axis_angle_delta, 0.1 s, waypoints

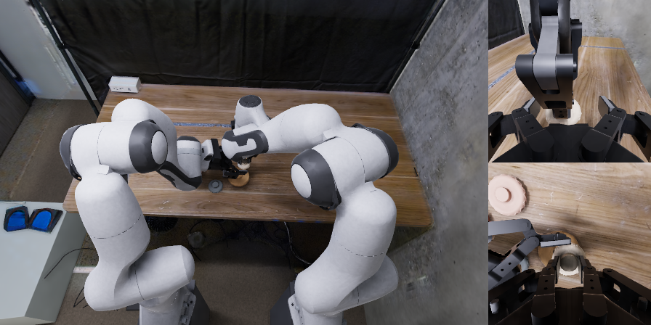R 503 3 113, -1 3 -100, 21 -98 -3, 25. L 493 8 106, 20 -90 -39, -98 -21 0, 79. Camera -157 15 1114, 54 -1 -84, 2 -100 2

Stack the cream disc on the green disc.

right position: -0.1 -0.5 0.7; rotation: -0.93 -0.23 -0.28 2.1; gripper: 0.0
left position: 0.9 -0.5 -0.5; rotation: -0.82 0.01 0.57 1.3; gripper: 7.9
